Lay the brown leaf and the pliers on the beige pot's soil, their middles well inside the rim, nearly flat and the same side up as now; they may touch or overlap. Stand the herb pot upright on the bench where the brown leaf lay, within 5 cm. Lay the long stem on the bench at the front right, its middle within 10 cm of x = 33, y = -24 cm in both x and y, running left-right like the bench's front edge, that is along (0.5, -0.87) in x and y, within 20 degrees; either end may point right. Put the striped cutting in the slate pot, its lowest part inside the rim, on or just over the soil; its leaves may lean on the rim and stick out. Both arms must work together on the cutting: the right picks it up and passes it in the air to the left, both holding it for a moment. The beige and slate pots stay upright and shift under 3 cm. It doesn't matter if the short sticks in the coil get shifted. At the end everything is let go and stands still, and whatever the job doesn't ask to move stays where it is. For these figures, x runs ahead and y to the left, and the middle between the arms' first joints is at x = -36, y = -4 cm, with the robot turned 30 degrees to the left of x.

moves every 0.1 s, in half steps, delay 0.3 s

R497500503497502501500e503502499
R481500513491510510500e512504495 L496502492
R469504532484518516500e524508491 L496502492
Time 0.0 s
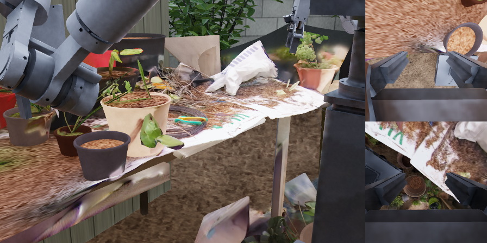C518 R595545607485598512510490599075e651518607 L429554433501600499566500575076e438521385

R461510555478528522500e533512488 L499502496
R463516583473538527500e543514484 L500502494
R477522610472546529500e550514482 L498502493
R498532638476552530500e555512480
R527546658478556529500e560512477
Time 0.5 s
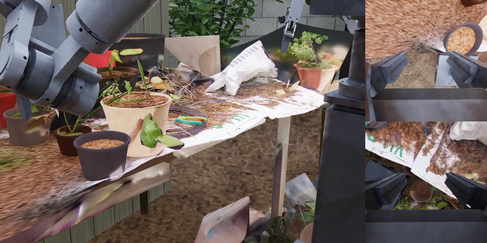C518 R588546616475597502526505596075e656519605 L429554433501600499566500575076e438521386

R560560668481560526500e562508478
R590570665487562521500e560504477
R613576652491558516500e557502478
R623574627492552512500e550498482
R618566598493544508500e542496486
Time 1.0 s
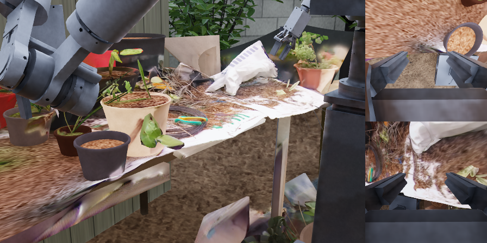C518 R595559654452588502563534570075e670521600 L429554433501600499566500575076e438521386

R595550570497532503500e533496489
R558526542499520502500e519498493
R522506517501508503500e508500496
R502496507
R498494506
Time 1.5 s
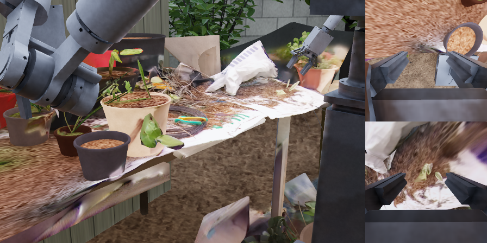C518 R623577681449585516582542538075e680521596 L429554433501600499566500575076e438521386

R498494506
R499494504
R499494504
R499496504
hold
hold
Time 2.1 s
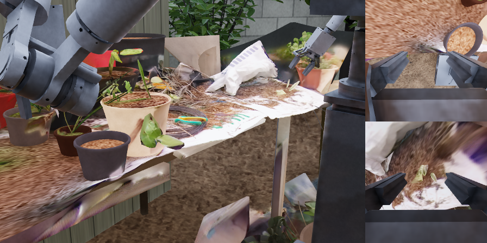C518 R624577681449585517582542538075e681521596 L429554433501600499566500575076e438521386

hold
R496506501501502503485
R491512501503502503485
R490516499503502503475
R489516501504502506487
R489518501504502506479
R490518499503502505487
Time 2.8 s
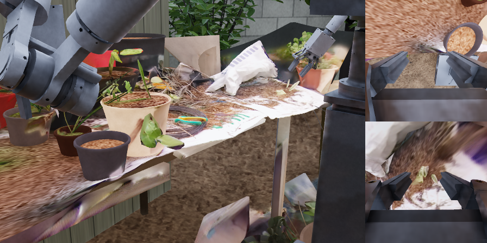C518 R622578682448583519582543537056e681523594 L429554433501600499566500575076e438521386

R489516501503502503481
R489516501503502503490
R489520503503500503492
R486522504
R486522506
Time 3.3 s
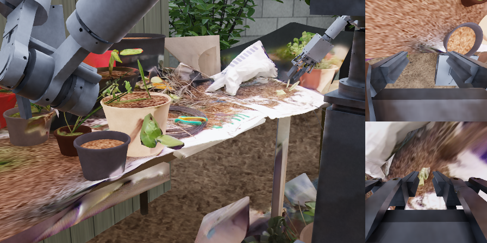C518 R619582682445580523581545538024e679526591 L429554433501600499566500575076e438521386

R485520508
R486520506
R486520506
R491512503
R496502501500500500480
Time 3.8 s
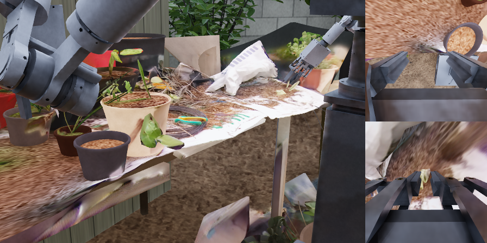C518 R617587684444579524580546538019e677528590 L429554433501600499566500575076e438521386

R500500500500500500480
R500500500500500500490
hold
hold
hold
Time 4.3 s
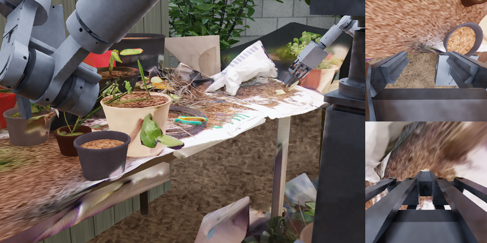C518 R615589684444579524580546538000e675528590 L429554433501600499566500575076e438521386

R501490498
R501478496
R502462492
R503452490
R502460492
R502470494
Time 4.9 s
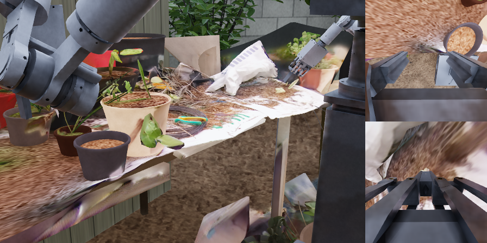C518 R614586684444579524580546538000e676528590 L429554433501600499566500575076e438521386

R501484498
R502494501
hold
hold
hold
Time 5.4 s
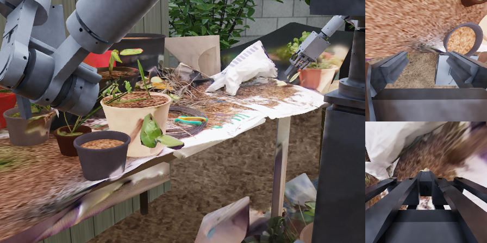C518 R615579682444579524580545539000e677527591 L429554433501600499566500575076e438521386

hold
R489490488496500501500
R480482477491500501500
R463466459487500502500
R448454446482500503500
R442446439480498504500
R439444434479498506500
R437442434479498506500
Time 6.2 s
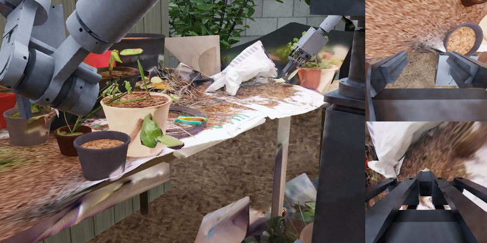C518 R610574676443580518580550533000e676527592 L429554433501600499566500575076e438521386

R439444434477496505500
R439444434477496505500
R437442434477498505500
R438442432477498505500
R438442432479498506500
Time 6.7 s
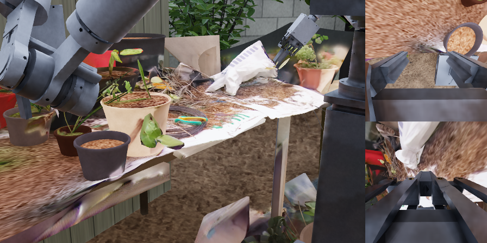C518 R592557657439579498577560522000e666525597 L429554433501600499566500575076e438521386

R437440434479498506500
R437442434477498505500
R438444436479498506500
R442446437482498505500
R456460452486498504500
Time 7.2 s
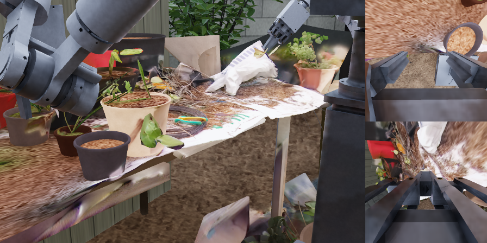C518 R578543641436575484574566510000e654523600 L429554433501600499566500575076e438521386

R469472467491498503500
R486486485
R495494496
hold
hold
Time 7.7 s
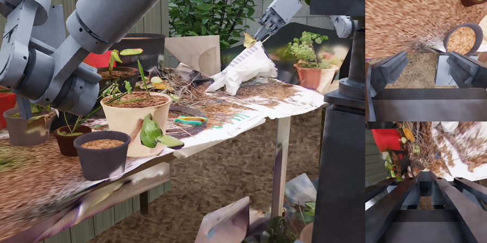C518 R567533629433570473572569501000e642522600 L429554433501600499566500575076e438521386

R477510480499500497500e483510488
R417524425497500495500e443530455
R354526359e401546416
R326504314e380544390
R345478314503498505500e390530391
R397470368504498508500e428514422
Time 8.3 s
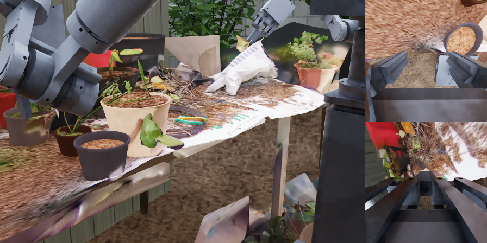C518 R555536618435571472574567500000e635525595 L429554433501600499566500575076e438521386

R459484445e470504467
R491496489
hold
hold
hold
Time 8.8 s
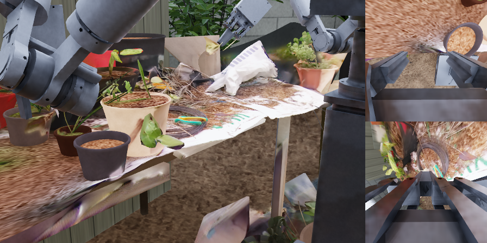C518 R528533586434570472572569502000e616532576 L429554433501600499566500575076e438521385

L501490511505498497500
L501482523511498493500
L504468541520496490492e475476486
L504456552526494485492e471470480
L503450558528494484489
L503448564531492483500
L505448563531492481493e489490494
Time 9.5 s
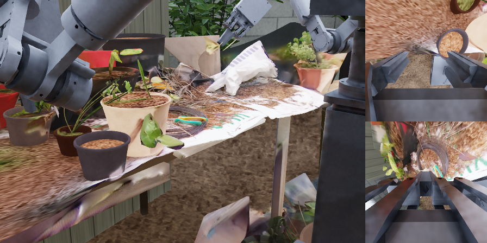C518 R528533586434570472572569502000e615532576 L430549439508599509564488576071e436519385

L505446563531492483495e490490491
L502448559528492484492
L505452558528494484500
L503464543523494486495
L502474532516496490500
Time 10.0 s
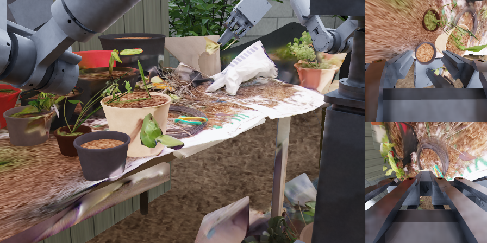C518 R528533586434570472572569502000e615532576 L431535455521591536554458573058e433516384

L501488515508498496500
L501496504
hold
hold
hold
